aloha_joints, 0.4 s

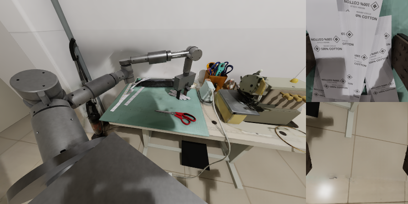R joints 81 -87 -66 -132 32 90 -27, 446 -447 -87, 57 0 -82, 47 -82 32, 78. L joints 3 71 -32 -60 -86 96 59, 675 210 16, -1 0 -100, -93 37 1, 62. Torso joints 0. Base. Head 35 39. Camera 70 33 436, 64 46 -62, 57 -82 -1
[0.060, 1.245, -0.563, -1.044, -1.509, 1.676, 1.030, 0.79, 1.420, -1.518, -1.145, -2.299, 0.554, 1.568, -0.465, 1.00, 0.000, 0.000, 0.000, 0.000, 0.604, 0.682]

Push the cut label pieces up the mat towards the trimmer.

[0.051, 1.259, -0.557, -1.011, -1.508, 1.673, 1.067, 0.98, 1.420, -1.518, -1.145, -2.299, 0.554, 1.568, -0.465, 1.00, 0.000, 0.000, 0.000, 0.000, 0.604, 0.681]
